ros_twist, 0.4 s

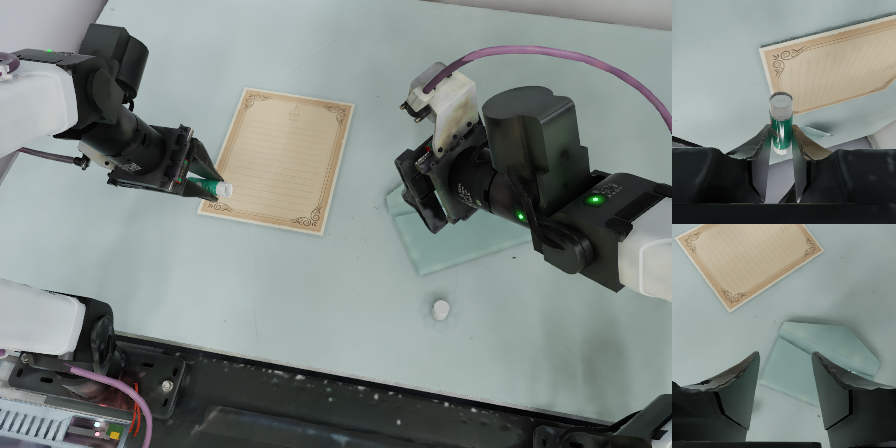R 262 -41 148, 57 62 -54, 78 -61 13, 54. L 245 233 82, 23 -25 -94, 96 -9 26, 19. Camera -126 -5 689, 49 9 -87, 18 -98 0

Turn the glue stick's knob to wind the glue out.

right_twist: {linear: {x: -0.001, y: -0.001, z: 0.000}, angular: {x: 0.21, y: 0.25, z: -0.22}}
right_gripper: {position: 0.054}
left_twist: {linear: {x: -0.025, y: 0.105, z: -0.028}, angular: {x: 0.20, y: 0.24, z: 0.23}}
left_gripper: {position: 0.000}
